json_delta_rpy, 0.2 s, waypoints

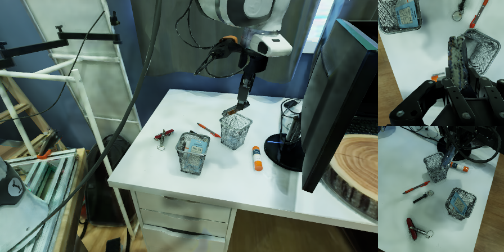R 616 160 215, -5 7 -100, 62 78 2, 33. Camera 308 -313 500, 23 79 -57, 96 -28 0

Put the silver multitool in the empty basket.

{"arm": {"position": {"x": 26.7, "y": 37.4, "z": 18.6}, "rotation": {"roll": -11.9, "pitch": -12.8, "yaw": 37.3}, "grip": 0.00}}
